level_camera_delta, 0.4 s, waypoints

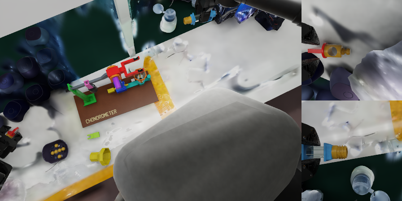R 196 716 486, 2 100 1, -26 0 97, 24. L -578 844 41, -32 86 39, -68 -50 54, 26. Camera 873, 0 98 20, 100 0 0

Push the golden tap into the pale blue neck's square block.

R500500500501500501476 L498507502500499500501
